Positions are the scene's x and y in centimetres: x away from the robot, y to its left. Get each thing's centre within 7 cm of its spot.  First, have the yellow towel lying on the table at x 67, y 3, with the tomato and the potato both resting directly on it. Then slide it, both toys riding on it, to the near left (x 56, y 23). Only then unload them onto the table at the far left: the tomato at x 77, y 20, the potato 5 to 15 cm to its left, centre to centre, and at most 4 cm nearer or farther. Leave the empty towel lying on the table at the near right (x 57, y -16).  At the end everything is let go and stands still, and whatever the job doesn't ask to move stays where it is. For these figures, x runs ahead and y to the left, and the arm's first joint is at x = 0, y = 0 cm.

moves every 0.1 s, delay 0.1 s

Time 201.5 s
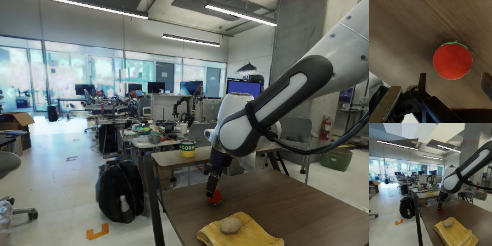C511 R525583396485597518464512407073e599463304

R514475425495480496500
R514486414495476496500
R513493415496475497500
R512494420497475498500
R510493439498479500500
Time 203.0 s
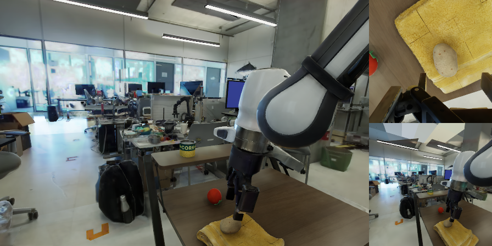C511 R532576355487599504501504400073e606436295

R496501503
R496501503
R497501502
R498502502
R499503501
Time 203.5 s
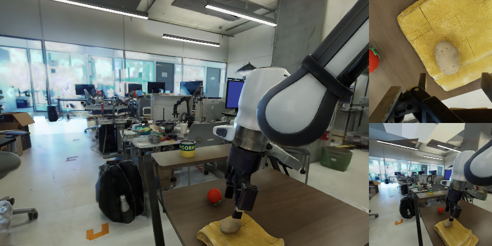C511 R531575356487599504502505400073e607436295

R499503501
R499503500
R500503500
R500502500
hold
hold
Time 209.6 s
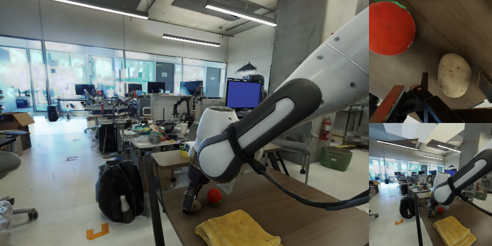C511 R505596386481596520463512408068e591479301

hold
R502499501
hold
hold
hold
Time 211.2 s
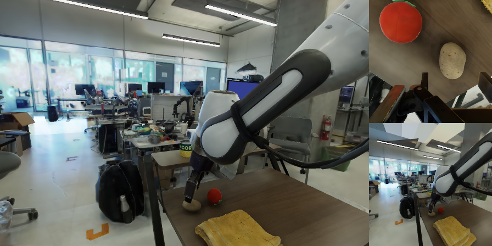C511 R510583383483597518463511408068e593464299

R574493413486500488500
R572503414487500488500
R567509418488500489500
R551520437491500492500
R536528454494500495500
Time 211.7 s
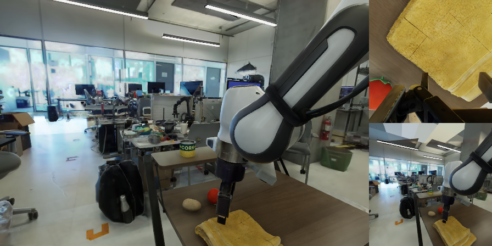C511 R531586360497600504464502407068e597447295

R519527472497500498500
R507524485
R500516493
R496509497
R495504498
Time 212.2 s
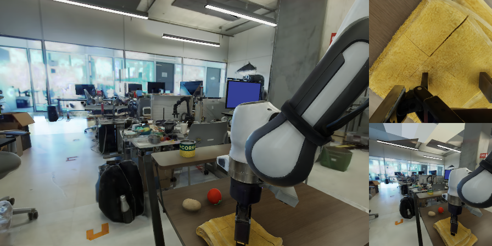C511 R539595352501600499464499407068e597447295

R495503498
R495503498
R495503498
R496503498
R498503498
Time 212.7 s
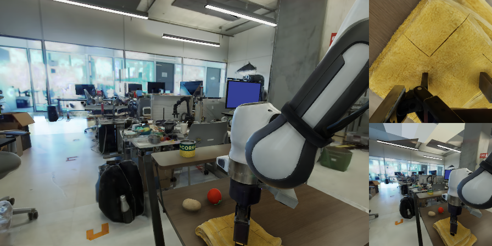C511 R538595352500600499463499407068e597447295

R500502498
R501502499
R501502499
R501501499
R501501499
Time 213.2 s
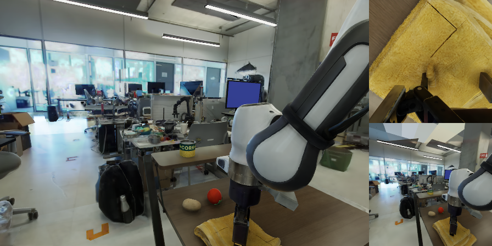C511 R537595351499600500463500407068e597447295

R501501499
R511502503
R522502508
R542502516
R561501524
R580501530
R591500532499498498500
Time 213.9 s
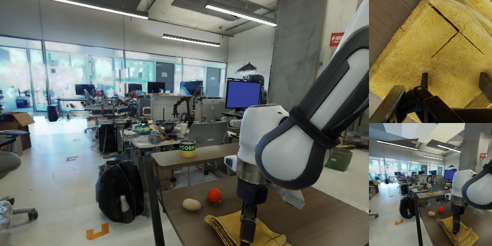C511 R548596357498600501461500408068e602446299

R595499531499497498500
R594498529499497498500
R592498527499497499500
R591498527499497499500
R590499527499497499500
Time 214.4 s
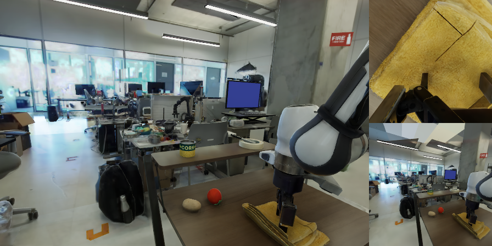C511 R577596370499600501461500408068e615443306

R589499528499496499500
R588499529499496499500
R588499530499497499500
R581499528499497499500
R574499526499497499500
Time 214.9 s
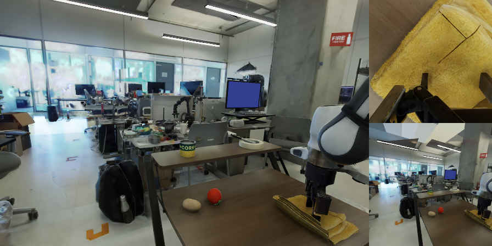C511 R611596382499600501461500408068e632442312

R556499522499497500500
R541500518499496500500
R522496513499496500500
R510491509498496499500
R503481507498497499521
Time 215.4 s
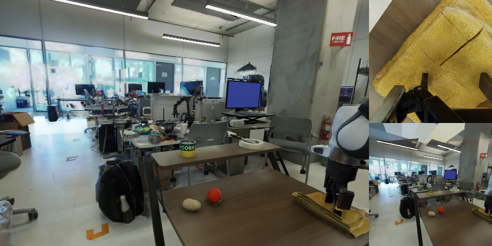C511 R626596387499600501461501408068e641442313

R502471506498497499521
R502449506499497499517
R504430505499497499507
R504417503
R505412498
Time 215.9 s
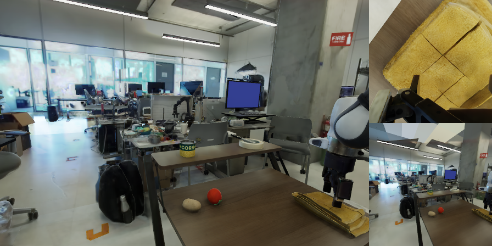C511 R625584390499600501462501408089e642436310

R506424493
R506439491
R506461490
R505476490
R504486492
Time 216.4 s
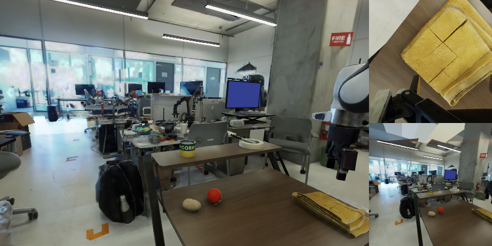C511 R626566390500600501462501407089e643426301

R503488494
R503488496
R503487497
R502487498
R501489498
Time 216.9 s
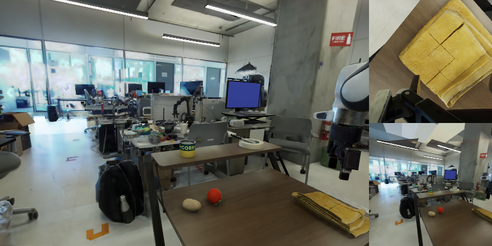C511 R627565389500600500464500407089e643425300

R500493498
R500498498
R500502498
R500503499
R500503501
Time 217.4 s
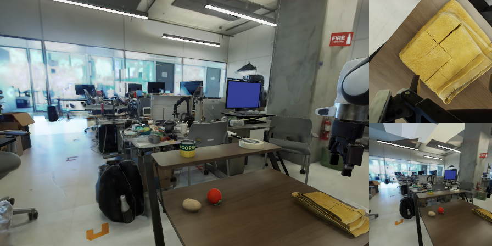C511 R627563388500600499464499407089e643423299

R500502502
R499501503
R499501503
R499501503
R499501503
R499501503
R499501503
R499501503
R499501503
R499501503
R499501503
R500501502
R500502502
R500502502
R500502501
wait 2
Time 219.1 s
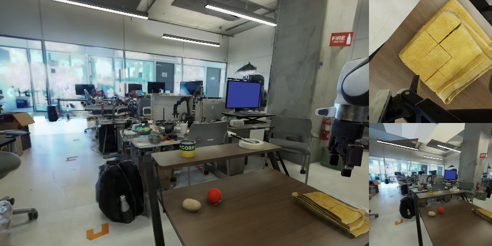C511 R627563389500600500464500407089e643423299

hold
hold
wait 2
R496505499500495500483
R492510497500489500483
R483520494500478500487
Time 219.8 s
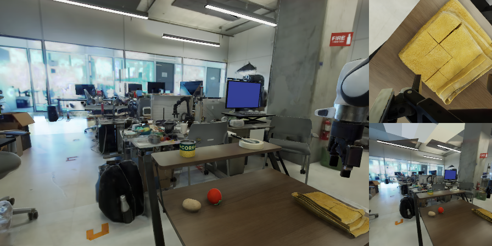C511 R626564389500600500466500406074e643424300

R476529492500468500500
R471536489500461500500
R468540488500456500500
R468542489500456500500
R469542490500457500500
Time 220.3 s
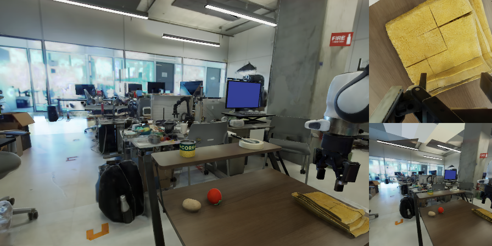C511 R616576384500600499509499400072e641430305

R475541494500466500500
R480541497500475500500
R486535500501485500500
R490528502501491500500
R494522503501494500500
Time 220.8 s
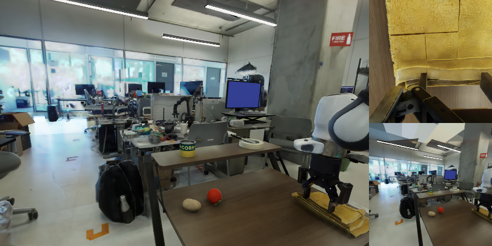C511 R608591381500600499537499407072e639438311

R497518504501496500500
R500511504501496500500
R501506504501496499500
R501503503501496499500
R501502502501497499500
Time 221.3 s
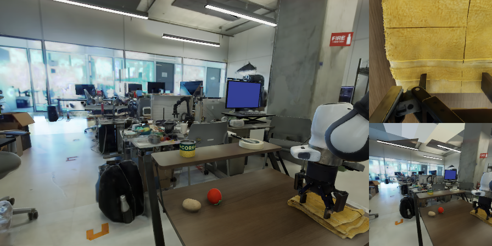C511 R607595382499600499538499407072e638442313

R502491501500497499517
R502480501500497499517
R502457500500497499513
R502435498
R502419495
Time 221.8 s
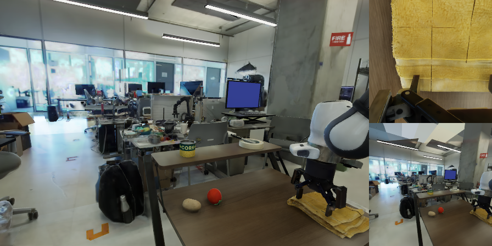C511 R606590385499600501539501408089e638439311

R504412489
R506424483
R507441480
R506464478497499500500
R505481479497499501500
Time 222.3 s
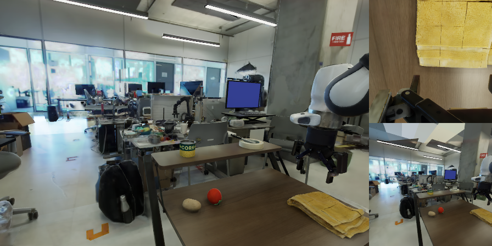C511 R606566387500600502540502408089e640427302

R504491480497499501500
R504494482497499501500
R504493485
R503492487
R503492489
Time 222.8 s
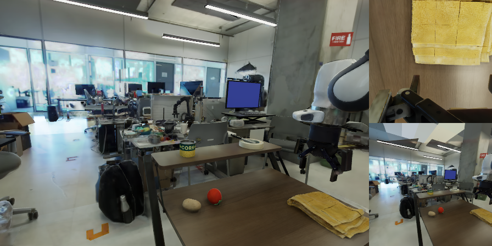C511 R606565384500600501540501408089e641425300

R503492491
R502495494
R501497497
hold
R499502501
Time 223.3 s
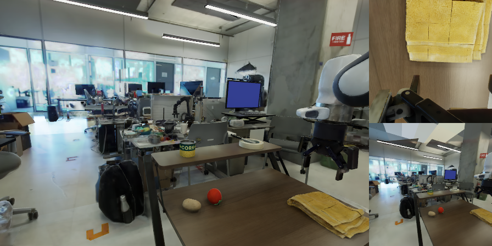C511 R607563382500600500541500409089e642423298

R499502502
R499502502
R499502503
R499502503
R499502503
R499502503
R499502503
R499502503
R499502503
R499502503
R499502503
R499502502
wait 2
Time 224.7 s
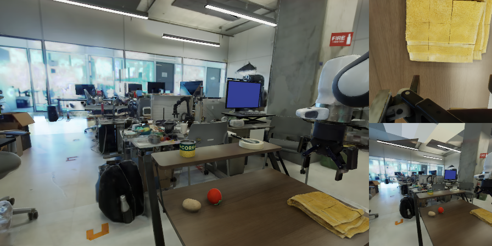C511 R607564382499600500541500409089e642423299

hold
hold
hold
hold
hold
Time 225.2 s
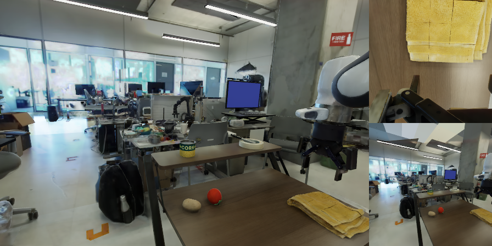C511 R607564382499600500540500409089e642423299

hold
hold
hold
hold
hold
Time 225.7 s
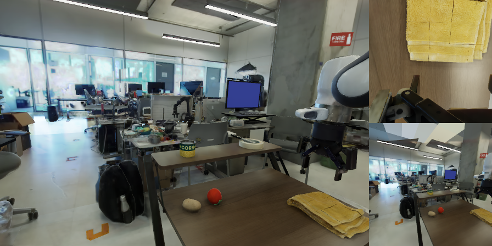C511 R607564382499600500541500409089e642423299

hold
hold
hold
hold
hold
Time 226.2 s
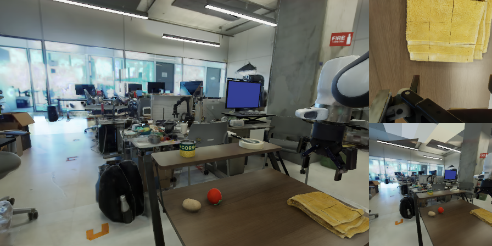C511 R607564382499600500541500409089e642423299

done
